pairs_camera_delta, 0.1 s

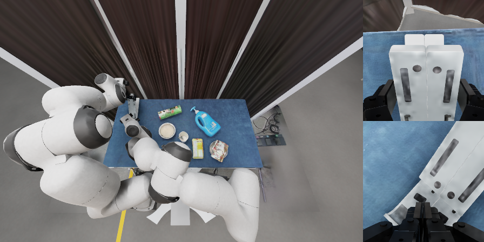R -409 11 938, -40 -14 91, 76 -60 24, 1. L -411 -178 909, 3 13 99, 100 2 -3, 56. Camera 898, -1 -38 -93

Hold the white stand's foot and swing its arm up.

R: position x=+4 y=+3 z=+5 rotation rx=-0.4 ry=+0.8 rz=-0.3 grip=-1 | L: position x=-3 y=+27 z=-47 rotation rx=+0.9 ry=+0.2 rz=+0.3 grip=-10
